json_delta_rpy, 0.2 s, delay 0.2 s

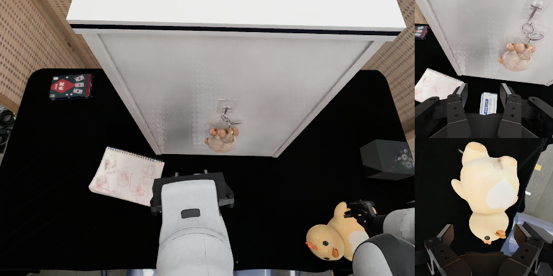R 381 -381 160, 1 0 -100, -92 -38 -1, 85. L 448 26 332, 64 13 -76, 18 -98 -1, 47. Camera 351 -9 800, 37 2 -93, 8 -100 1

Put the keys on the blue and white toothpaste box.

{"left": {"position": {"x": -5.9, "y": 12.1, "z": -15.7}, "rotation": {"roll": -0.6, "pitch": 2.9, "yaw": 0.8}}}
